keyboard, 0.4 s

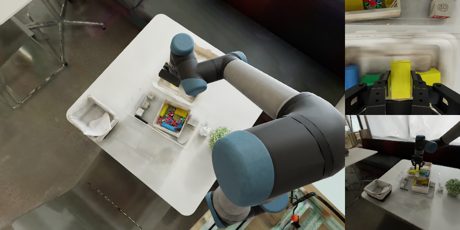R 20 853 388, -5 100 3, -86 -5 51, 28. Camera 945, 0 97 25, 100 0 0

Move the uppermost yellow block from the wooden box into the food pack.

> a2 f39 j1 x28
